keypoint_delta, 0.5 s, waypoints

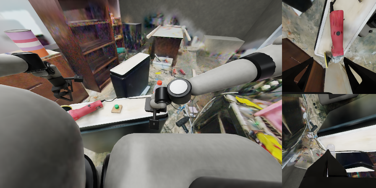R 91 387 256, 20 93 30, -97 15 20, 0. L -432 359 338, 0 100 0, 51 0 -86, 87. Base. Camera 1202, 1 71 70, 100 -1 0

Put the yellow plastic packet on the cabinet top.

R620491518522499478523503477 L500500500502500496498500504 B500500500
